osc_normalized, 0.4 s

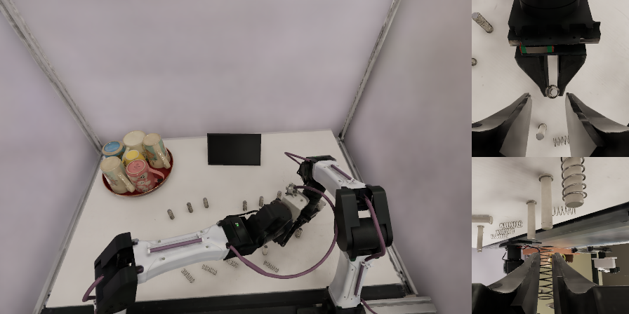R 239 -209 91, -34 37 -87, -76 -65 2, 14. L 229 -191 157, 53 -63 -57, -77 -64 -2, 36. Camera -105 -46 859, 66 -1 -75, -5 -100 -3

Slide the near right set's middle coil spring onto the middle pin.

[0.000, 0.000, 0.000, 0.000, 0.000, 0.000, 1.00, 0.007, -0.018, -0.021, 0.001, -0.003, -0.004, 0.16]
